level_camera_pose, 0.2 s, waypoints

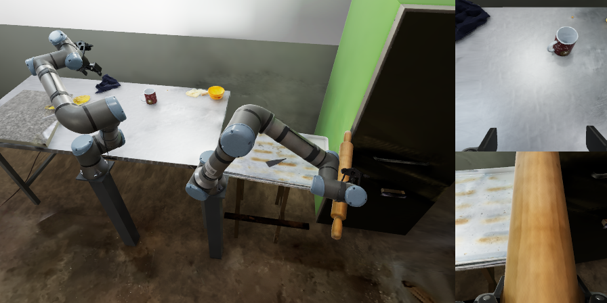R 537 1025 792, 23 70 68, 94 0 -33, 65. L -776 797 1435, 10 88 46, 99 -3 -15, 88. Camera 1210, 0 71 71, 100 0 0
R634756448523570568594500467065 L306699609510588546599497485088

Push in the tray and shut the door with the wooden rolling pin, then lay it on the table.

R632755464518569570597501475024
